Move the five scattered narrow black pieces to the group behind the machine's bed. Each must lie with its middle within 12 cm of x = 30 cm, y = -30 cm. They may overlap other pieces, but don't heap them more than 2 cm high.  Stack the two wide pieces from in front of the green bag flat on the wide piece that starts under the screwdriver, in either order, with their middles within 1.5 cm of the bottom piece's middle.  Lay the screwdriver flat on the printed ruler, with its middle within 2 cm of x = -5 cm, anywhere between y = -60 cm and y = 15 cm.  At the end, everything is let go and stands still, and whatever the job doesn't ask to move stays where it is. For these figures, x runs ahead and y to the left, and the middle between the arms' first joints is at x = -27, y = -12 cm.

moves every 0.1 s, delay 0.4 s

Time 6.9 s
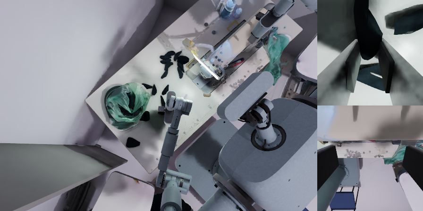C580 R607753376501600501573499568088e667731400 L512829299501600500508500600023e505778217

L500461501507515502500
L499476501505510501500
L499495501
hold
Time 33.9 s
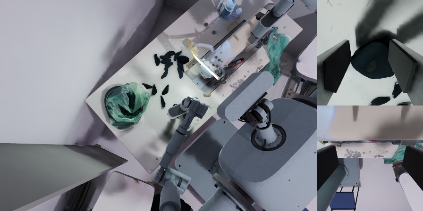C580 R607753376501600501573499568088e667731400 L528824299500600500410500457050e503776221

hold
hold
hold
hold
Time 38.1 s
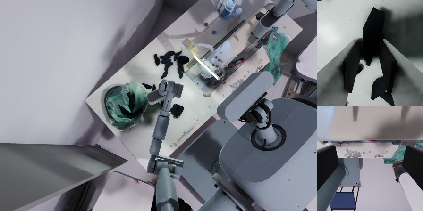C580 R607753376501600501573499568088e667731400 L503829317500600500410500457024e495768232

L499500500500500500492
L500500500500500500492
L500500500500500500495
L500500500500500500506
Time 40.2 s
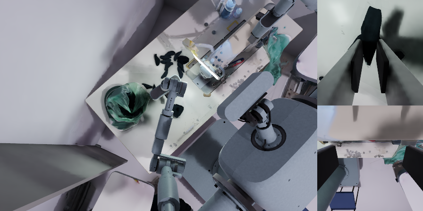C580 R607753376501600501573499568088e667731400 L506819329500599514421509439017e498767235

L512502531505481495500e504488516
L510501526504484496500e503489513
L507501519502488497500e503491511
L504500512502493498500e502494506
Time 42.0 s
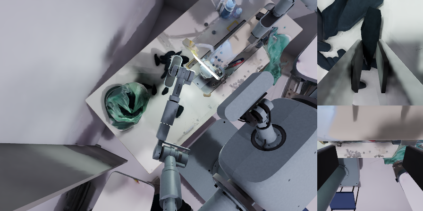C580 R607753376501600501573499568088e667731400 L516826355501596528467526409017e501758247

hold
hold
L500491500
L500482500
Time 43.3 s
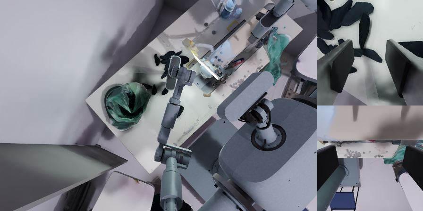C580 R607753376501600501573499568088e667731400 L515814348501597525481524405042e503761245

L498503496498491498500e499500500
L498505493497487497500e499499501
L497505492496484497500e499499501
L497506491495481496500e498498501
L496506490495479496500e498499501
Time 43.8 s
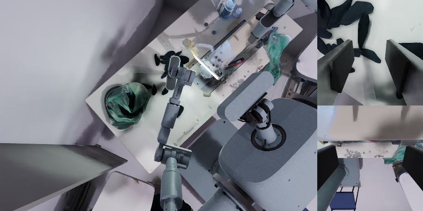C580 R607753376501600501573499568088e667731400 L515815348501597524485524404042e503761245

L495507488495477496500e498499500
L495508488495476496500e498499500
L495507487494476497500e498498501
L495506488494476498500e498498502
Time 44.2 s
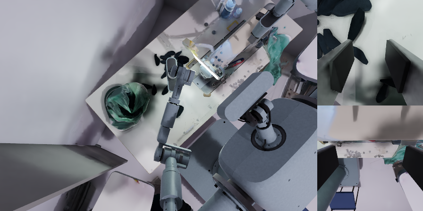C580 R607753376501600501573499568088e667731400 L514817344501598518512518402042e502760245

L495506489495476498500e498498501
L496505489495478498500e497499500
L496504489495480499500e498499501
L497504491496482500500e498499500
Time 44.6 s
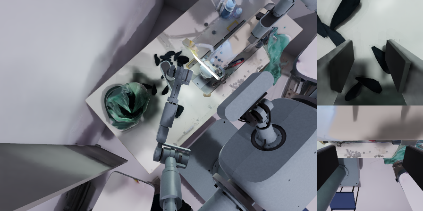C580 R607753376501600501573499568088e667731400 L512821338501599510548509413042e501760245

L498503493497486500500e498500500
L497502494498490500500e499500500
L498501497499494500500e499500500
Le500499500
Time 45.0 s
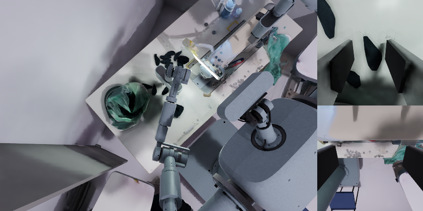C580 R607753376501600501573499568088e667731400 L510823334501600503574502433042e501759245

hold
hold
hold
hold
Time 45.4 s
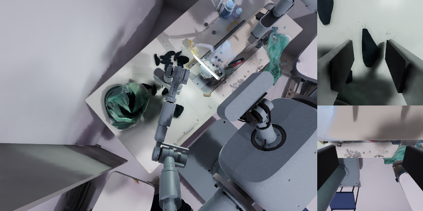C580 R607753376501600501573499568088e667731400 L509823332500600501582500443042e500759245

L499505497
L497510494
L496509494
L498508496
L499507499
L500505500500500500495
L500504500500500500495
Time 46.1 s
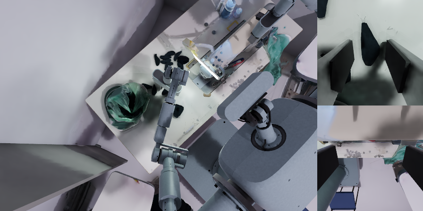C580 R607753376501600501573499568088e667731400 L508826330500600500582500443042e499760244

L500502499500500500491
L500500499499500500491
L500500500499500500491
L500499501500500499491
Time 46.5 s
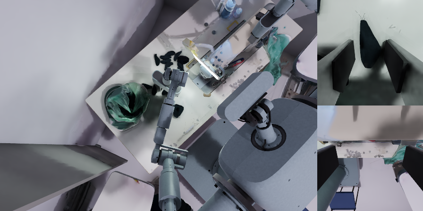C580 R607753376501600501573499568088e667731400 L508828329500600500582500443038e499761243

L500500500500500500491
L500500500500500500491
L500500500500500500491
L500500500500500500506
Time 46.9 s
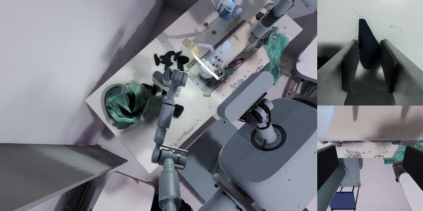C580 R607753376501600501573499568088e667731400 L508829329500600499582499443028e499761243

hold
L500493500
L500486500
L505476513504507500500
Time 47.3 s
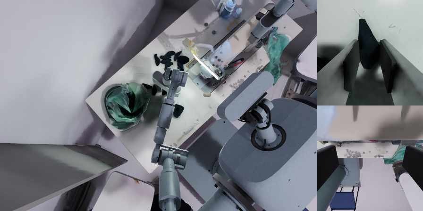C580 R607753376501600501573499568088e667731400 L508829329501600499582499443026e499761243

L509467525508514500500
L506478516505509501500
L501494504
hold
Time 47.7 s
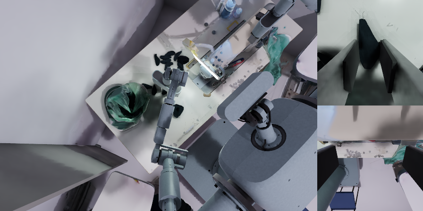C580 R607753376501600501573499568088e667731400 L508825329500600500581500441027e499761244

hold
hold
L503501506502504500500e500500500
L507504521507513501500e499500500
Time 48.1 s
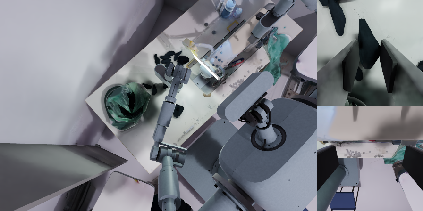C580 R607753376501600501573499568088e667731400 L510817335500600506575504434027e498758246

L512507534512521502500e499499501
L515507539513525504500e499499502
L515506535512524505500e500498502
L511503523508515503500e500499501
L504501508503505501500e500500500
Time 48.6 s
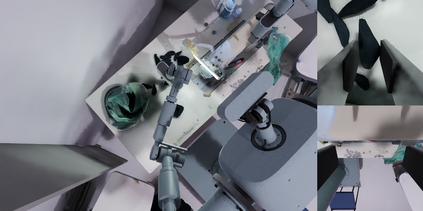C580 R607753376501600501573499568088e667731400 L513818342501599514565510424027e498758246

hold
hold
hold
hold
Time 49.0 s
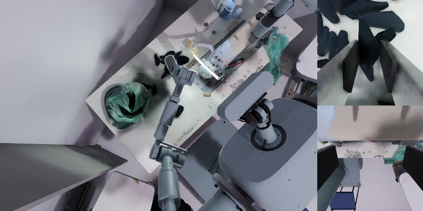C580 R607753376501600501573499568088e667731400 L518821354502596528541525412027e498758247

L500506500
L500512500
L500511500e513506496
L500507499e515506496
L501505499
L501502500500500500514
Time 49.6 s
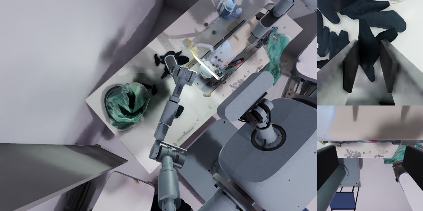C580 R607753376501600501573499568088e667731400 L518822354502596528541525412027e499758247

L500500500500500500513
hold
hold
hold
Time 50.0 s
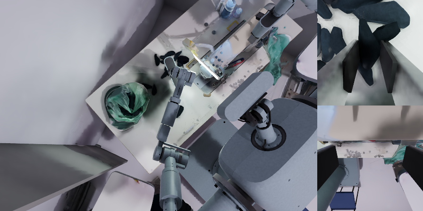C580 R607753376501600501573499568088e667731400 L516825354501596528541525412035e501759246

hold
L500491500
L500482500
L490474490496506503540
L481470479491512506540
L487482488494507504523e497494505
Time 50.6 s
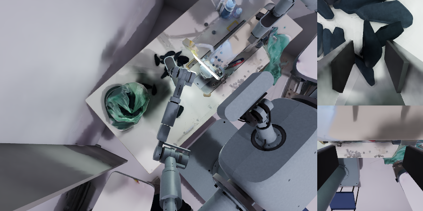C580 R607753376501600501573499568088e667731400 L516825354501596528541526412040e501759246

L496495499e505500501
hold
hold
hold
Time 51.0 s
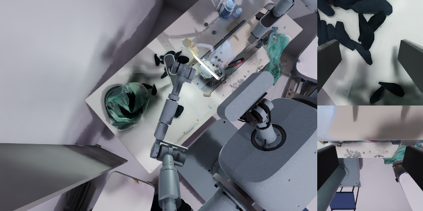C580 R607753376501600501573499568088e667731400 L512814349498598520530520407080e499757248

L495502496499502500500e498501498
L483508488496506501500e495502497
L472516479491511502500e493501497
L466518473489514502500e492500497
L465517471489514501500e491501496
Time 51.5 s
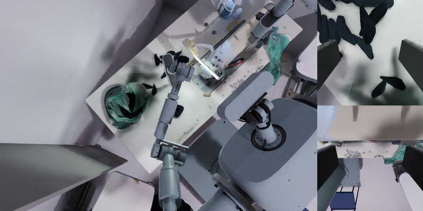C580 R607753376501600501573499568088e667731400 L512814348499598520529519406080e499756248

L472514473491511500500e492501496
L484508484495507499500e495501497
L494503494498503499500e498500500
L498500499
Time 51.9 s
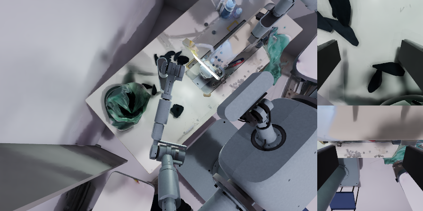C580 R607753376501600501573499568088e667731400 L500821337500600505508505400080e497757247

hold
hold
hold
L499505496500502500500
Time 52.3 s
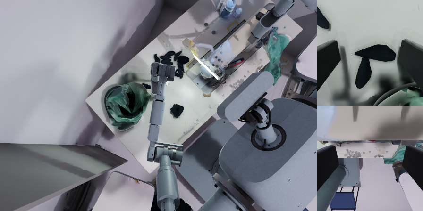C580 R607753376501600501573499568088e667731400 L495824333501600500502500400080e495758246

L497510493500504500500
L497510492500504500500
L499508495
L500508499
L500506500499500500495
L500503499499500500495
